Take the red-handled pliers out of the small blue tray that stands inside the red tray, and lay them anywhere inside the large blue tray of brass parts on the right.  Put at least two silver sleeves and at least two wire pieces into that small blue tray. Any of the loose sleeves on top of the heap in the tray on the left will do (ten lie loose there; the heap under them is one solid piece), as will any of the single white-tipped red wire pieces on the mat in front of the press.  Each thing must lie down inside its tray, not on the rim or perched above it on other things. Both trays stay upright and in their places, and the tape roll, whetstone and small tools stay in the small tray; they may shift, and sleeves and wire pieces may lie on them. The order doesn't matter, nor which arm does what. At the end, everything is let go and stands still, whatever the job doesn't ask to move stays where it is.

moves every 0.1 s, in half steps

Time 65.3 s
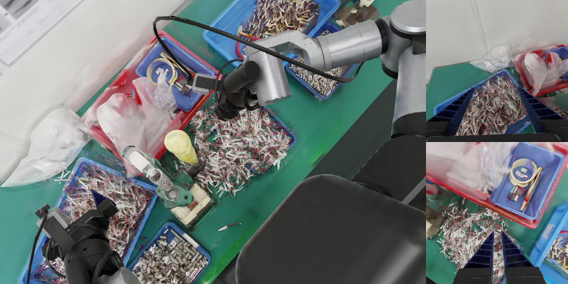C579 R497728322459591506522503598017e585645324 L417700253450561562579503561104e486693173

R454494557500528503490
R454494557500530503490
R453492558500530503490e462528495
R453494555500528506490e461528493
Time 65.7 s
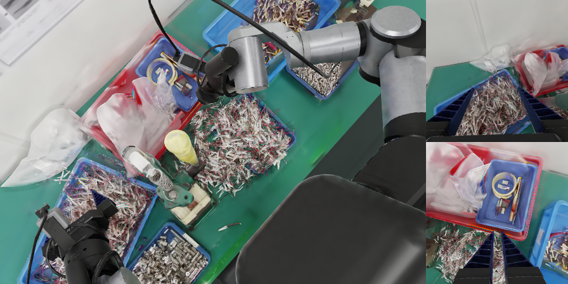C579 R488727333459590515542504591017e577649324 L417700253450561562579503561104e486693173

R453496555498530507490
R454504554500528506490
R453510552500526506490
R461532540498520504490
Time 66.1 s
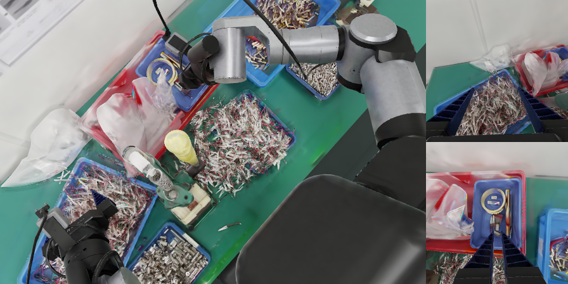C579 R478729343459588522558507581017e568653322 L417700253450561562579503561104e486693173

R467544529500512503490
R484534512500506500490
R490530504
R489532502
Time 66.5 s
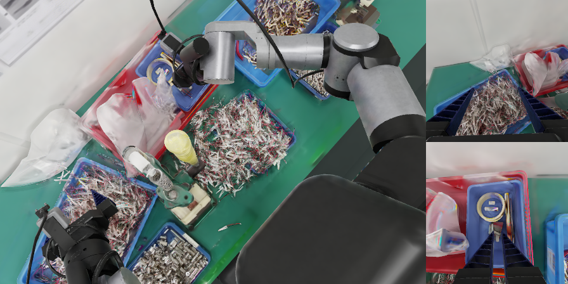C579 R474736346459588523561508579017e563657320 L417700253450561562579503561104e486693173

R492534500
R496528501
R499518501
R499516501
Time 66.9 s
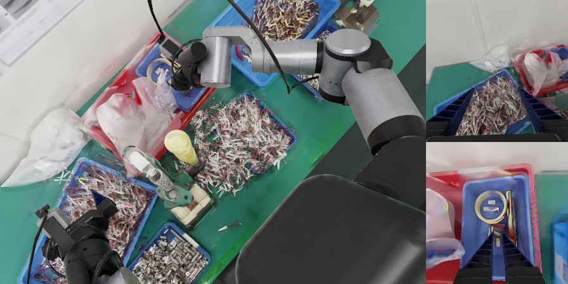C579 R473741346459588523561508578017e561659318 L417700253450561562579503561104e486693173

R499516501
R499516499
R500514500
R500514500
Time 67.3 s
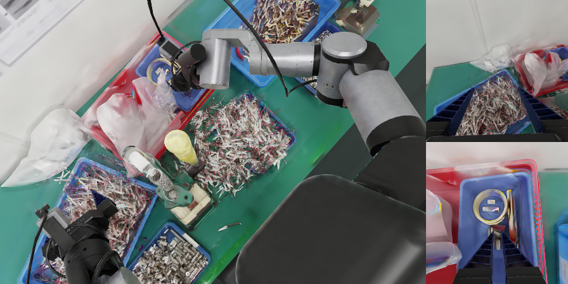C579 R472744346459588523561508578017e560660317 L417700253450561562579503561104e486693173

R500514500
R500512500
R500508500500500500514
R500504500500500500509
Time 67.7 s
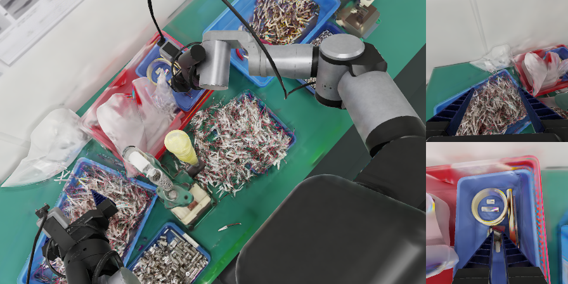C579 R472745346459588524562508578023e559661317 L417700253450561562579503561104e486693173

R501502499500500500506
hold
hold
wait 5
R503482497
